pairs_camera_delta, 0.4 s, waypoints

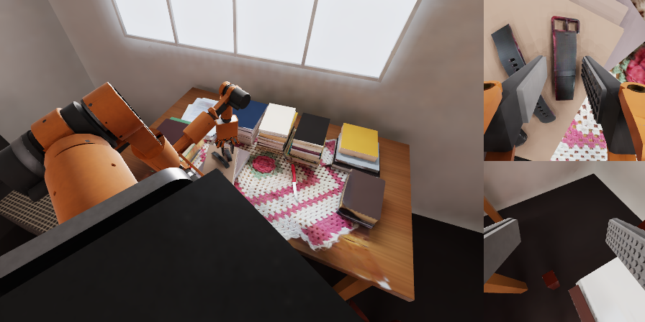R 734 466 586, 58 7 81, 64 58 -50, 73. L -64 -43 1028, -3 60 80, 95 -23 22, 33. Base. Head 50 49. Camera 868, 0 -65 -76

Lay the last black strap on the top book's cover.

R: position x=+0 y=+0 z=+0 | L: position x=+1 y=-2 z=-2 rotation rx=+0.0 ry=+0.1 rz=+0.0 grip=+5 | base forward=+0 left=+0 turn_left=+0.0
